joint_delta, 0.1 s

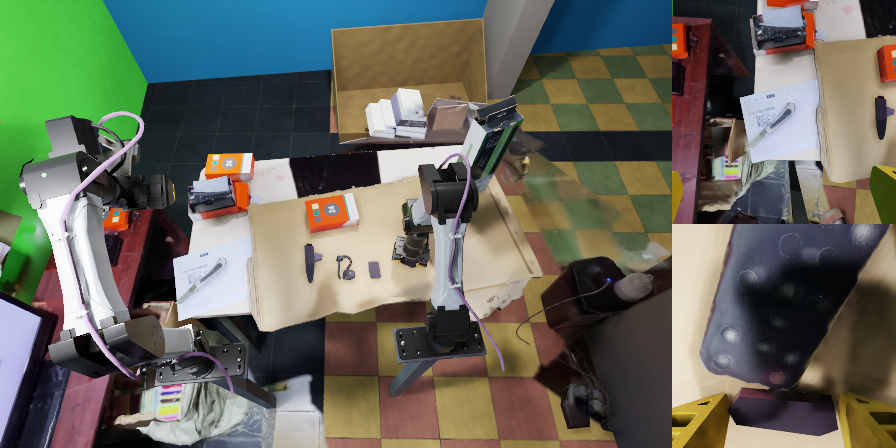R joints -1 136 52 -7 0 18, 293 -285 23, -1 0 -100, -33 -94 0, 52. L joints 13 76 98 -84 5 11, 269 330 511, 48 3 -88, 2 -100 -2, 93. Camera -195 -36 1136, 50 -3 -86, -9 -100 -2

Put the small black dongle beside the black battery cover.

R502492494492500502495
